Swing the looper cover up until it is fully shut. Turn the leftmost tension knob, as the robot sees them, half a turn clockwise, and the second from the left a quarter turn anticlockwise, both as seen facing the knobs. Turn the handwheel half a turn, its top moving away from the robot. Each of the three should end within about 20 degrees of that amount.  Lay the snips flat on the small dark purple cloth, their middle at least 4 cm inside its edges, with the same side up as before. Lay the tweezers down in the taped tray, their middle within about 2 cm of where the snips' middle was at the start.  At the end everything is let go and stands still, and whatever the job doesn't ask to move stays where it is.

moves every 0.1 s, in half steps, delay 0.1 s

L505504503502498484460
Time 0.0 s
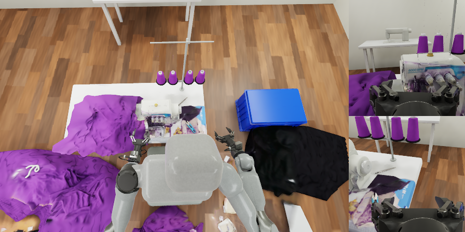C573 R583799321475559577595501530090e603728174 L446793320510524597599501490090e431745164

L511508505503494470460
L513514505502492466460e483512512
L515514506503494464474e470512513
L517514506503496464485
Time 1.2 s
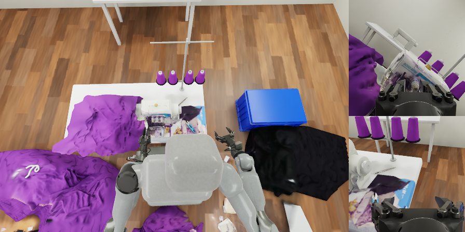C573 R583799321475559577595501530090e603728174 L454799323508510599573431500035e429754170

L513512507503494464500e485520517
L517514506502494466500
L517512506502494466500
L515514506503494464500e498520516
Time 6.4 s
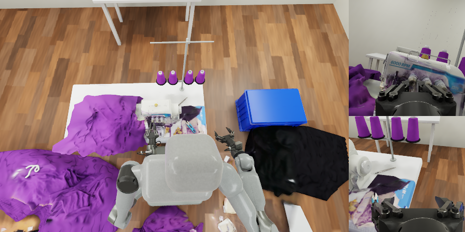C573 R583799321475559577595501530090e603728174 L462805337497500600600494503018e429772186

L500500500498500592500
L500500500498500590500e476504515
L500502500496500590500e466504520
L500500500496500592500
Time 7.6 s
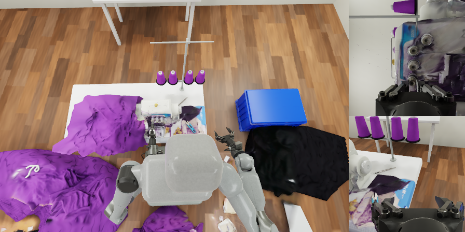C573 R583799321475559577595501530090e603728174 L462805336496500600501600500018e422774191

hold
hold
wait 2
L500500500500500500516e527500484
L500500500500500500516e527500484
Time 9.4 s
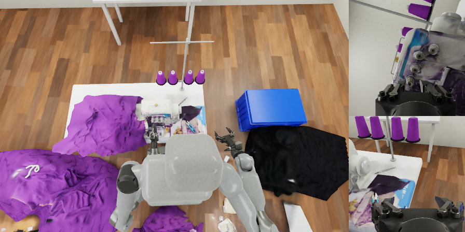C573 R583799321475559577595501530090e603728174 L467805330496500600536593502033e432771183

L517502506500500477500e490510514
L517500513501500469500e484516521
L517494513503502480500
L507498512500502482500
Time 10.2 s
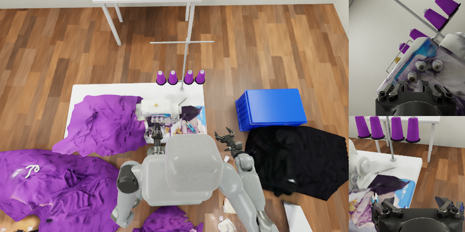C573 R583799321475559577595501530090e603728174 L470805334496500600562578502033e431774187

L503498513501500478500
L500496515501500478500
L498498508502500490494e488506514
L497498503500500498494e485504511
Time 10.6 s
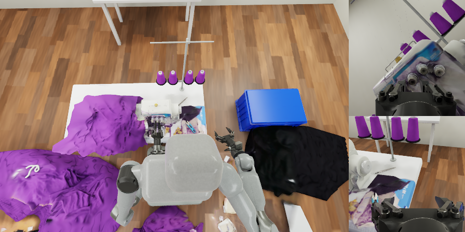C573 R583799321475559577595501530090e603728174 L470805336496500600571570503032e430775189

L502500500500500500488
L502498500500500500488
L502496500500500500488
L500496502500500500488
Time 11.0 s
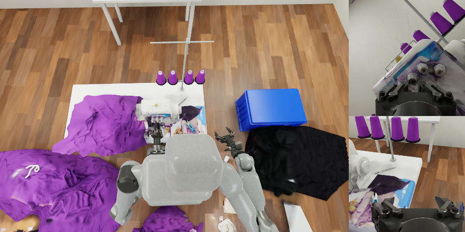C573 R583799321475559577595501530090e603728174 L470806336496501600571570502022e429775190

L500496502502500500494
L500496502502500500494
L500498502500500500494
L500498500500500500504
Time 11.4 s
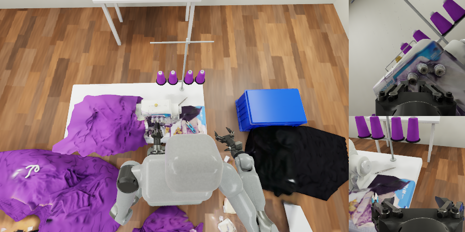C573 R583799321475559577595501530090e603728174 L470806336496501600571570502022e429775190

L500498500
L500498502
hold
L502498500502500482500
L502498500503500464500
L502498500503500439500
L500498500503500422500e494498500
L500498502502500416500e487498503
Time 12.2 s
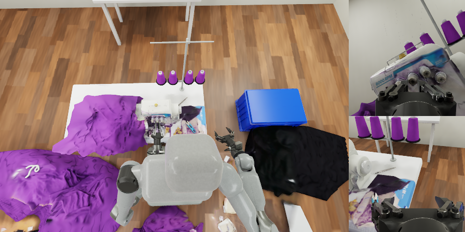C573 R583799321475559577595501530090e603728174 L470806336496500600594535503022e430775189

L500498502504500417500
L500498502504500419500
L500500502504500419500
L500500502504500419500
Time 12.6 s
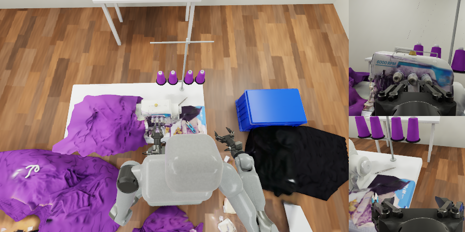C573 R583799321475559577595501530090e603728174 L470806336496500600596472504022e428775190

L498500501504500419500e478502513
L498500501501500436500
L498502501501500455500
L498502501502500476500e512500495
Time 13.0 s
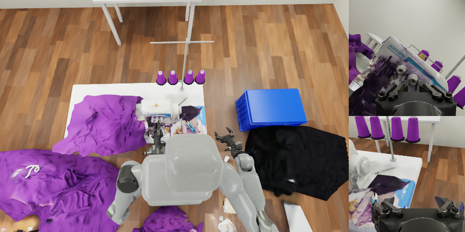C573 R583799321475559577595501530090e603728174 L470805336497500600571430502022e425775191

Le516500492
hold
hold
hold
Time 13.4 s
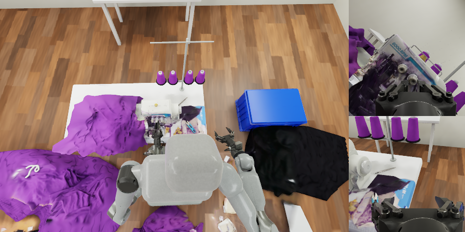C573 R583799321475559577595501530090e603728174 L470805336497500600570428502022e426775190

L500502500
L500500500
L500500500500500500514
L500500500500500500512e516498492
L500502500500500500509e516498492
L499506498
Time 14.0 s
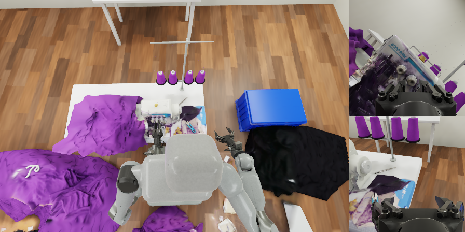C573 R583799321475559577595501530090e603728174 L471805337497499600570428501033e427775190

L499506498
L499506498
L500506498
L501504480
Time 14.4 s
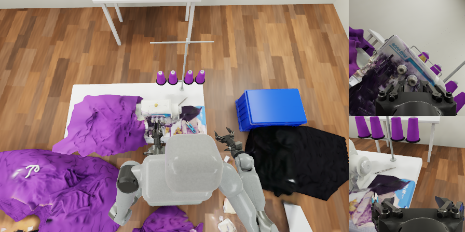C573 R583799321475559577595501530090e603728174 L470805337497499600570429502033e427774188

L501500461
L490506450497506514494
L478510447494512525494e481448452
L466522448492514531488e485444451
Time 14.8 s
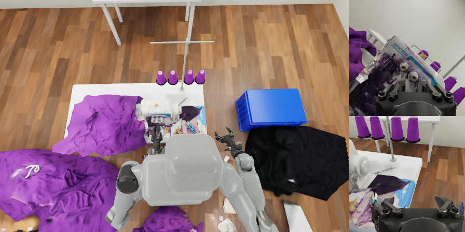C573 R583799321475559577595501530090e603728174 L469807328501502600576435500029e425768184

L465528450494512533488
L466536454494512533488
L469542457492514533489
L471548460492514533491e486466480
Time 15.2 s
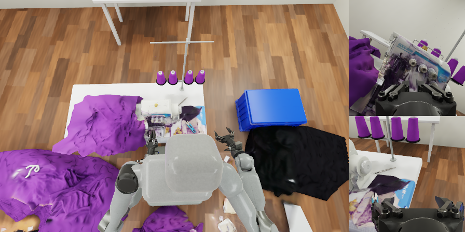C573 R583799321475559577595501530090e603728174 L463814318510508599589455495014e420759177

L471550460492514533492e499470479
L470556462492512533494
L473558467492514533495
L478562474492514533500
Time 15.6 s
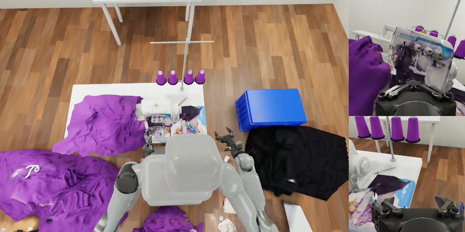C573 R583799321475559577595501530090e603728174 L458824311517516597596476487000e418754175

L481562479492512533500e502502500
L488540489495506519500e511504499
L493534496497504514500
L498538500496508516504
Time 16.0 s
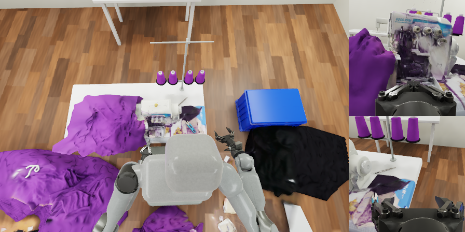C573 R583799321475559577595501530090e603728174 L456833308520522595598492481000e417754175

L496538501496506516500
L496530501497504512500
L498524500
L500520500
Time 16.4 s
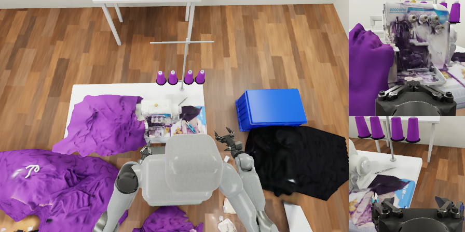C573 R583799321475559577595501530090e603728174 L455839308521526594598499478000e417756177

L502518500
L502516500
L502516500
L502516500
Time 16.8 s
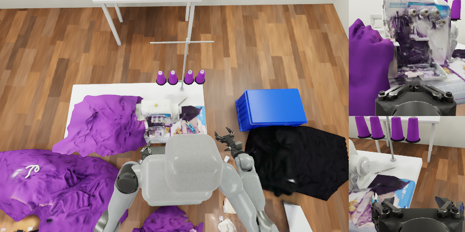C573 R583799321475559577595501530090e603728174 L454842308521526594598499478000e418758178

L504512501e515510500
L504506501e513506499
hold
hold
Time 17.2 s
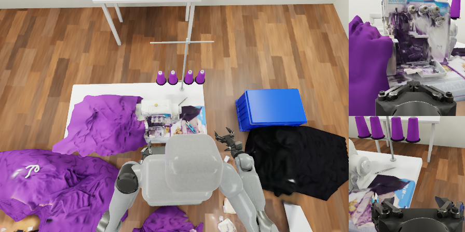C573 R583799321475559577595501530090e603728174 L455844307521526594598499478000e420760178

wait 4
L502504515500500500490
L507508531
L509506531
L509504521
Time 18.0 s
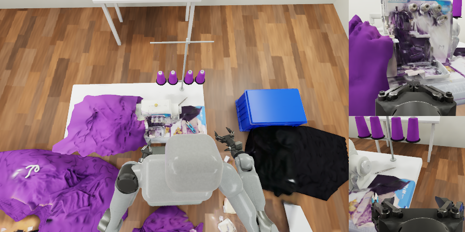C573 R583799321475559577595501530090e603728174 L456845312521526594598499478000e420762180

L505488512
L502470507
L501450513
L500442518
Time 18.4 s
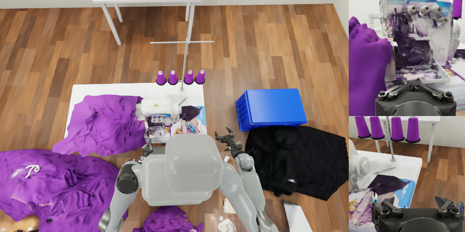C573 R583799321475559577595501530090e603728174 L456841314522528594597499478000e420762180

L500436531498494500500
L500438539491486502500
L504440550491484502500
L507442555492484500500
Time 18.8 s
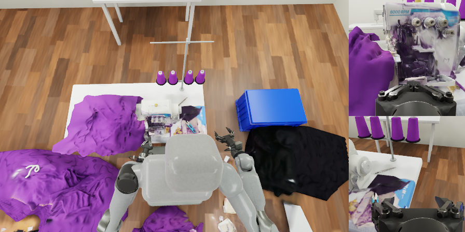C573 R583799321475559577595501530090e603728174 L456832321514534593599500485000e421762179

L506454559492484500500
L508462558492486498500
L507474539496492499500
L506484533499494498500
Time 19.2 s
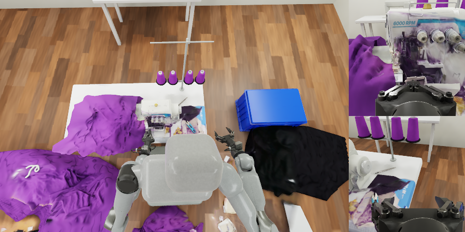C573 R583799321475559577595501530090e603728174 L456826330505540591600500495000e427768182

L503492530496492499500
L505492530496494499500e497524528
L506494524e483518527
L505496520
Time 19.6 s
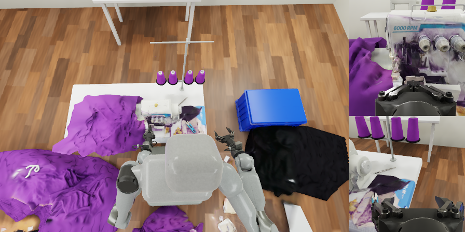C573 R583799321475559577595501530090e603728174 L456825336501542591600500499000e429772186

L502500515
L501502511
L501502511
L503504513e483508518
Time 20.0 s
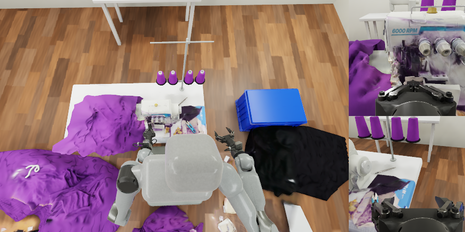C573 R583799321475559577595501530090e603728174 L456825338501542591600500499000e427774189

L503504511e481506518
L502502507
L503502503
hold
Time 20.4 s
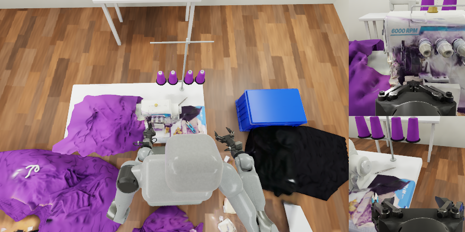C573 R583799321475559577595501530090e603728174 L456826340502543590600500499000e425774190

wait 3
L501500504
L500500508
L500500506
L500500506
L500500506
L500500506
L500500506
L500500506
L500500506
L500500506
L500500506
L500500506
L500500506
L500500506
L500500506
L500492490
L500484473
L501472449500500500540
L499468440500500500540
L499468446500500500540
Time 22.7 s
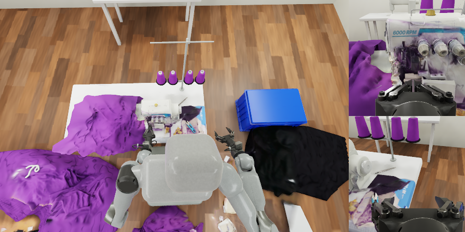C573 R583799321475559577595501530090e603728174 L456821330502543590600499498033e423768184

L497478464500500500523
L499480471500500500510
L499482473
L500484475
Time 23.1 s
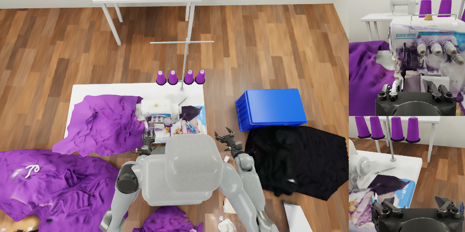C573 R583799321475559577595501530090e603728174 L456818324502543590600500498049e422761179

L499486479
L498488483
L498490485
L498490485
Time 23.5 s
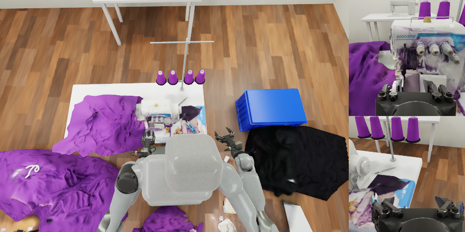C573 R583799321475559577595501530090e603728174 L456816321502543590600499498049e421758176

L500490485
L499490487
L500494492
L499496498
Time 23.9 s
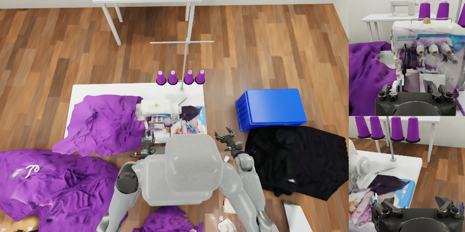C573 R583799321475559577595501530090e603728174 L456815319502543590600500498049e420755174

hold
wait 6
R502500500e505498503
R505504503498500500500e518492511
R513508507495500497500e538484522
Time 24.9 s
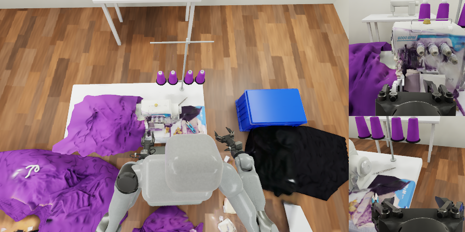C573 R583799321476559577595501530090e606727176 L456815319502543590600500498049e420755174

R516512512493498496500e555476534
R516516518491496494500e570470550
R519522523487496493500e582464566
R514524528485494492500e591460583
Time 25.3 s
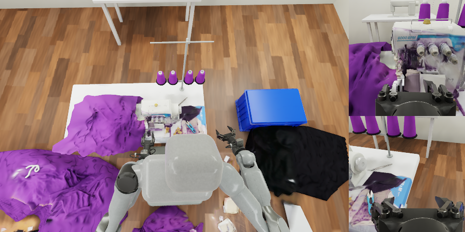C573 R588802325478566572595500530090e619721187 L456815319502543590600500498049e420755174

R508526533484492490500e593456599
R499532539482492489500e592456618
R487534542482490489500e586460635
R473538543482488489500e576464649
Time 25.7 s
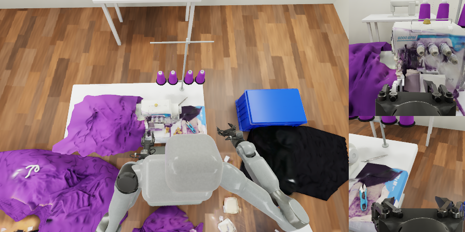C573 R589808332480574564595498532090e633715206 L456815319502543590600500498049e420755174

R461544542480488489500e563470662
R445548538480486491500e547480673
R429548536480484491500e530488677
R418552525478482490500e513500679
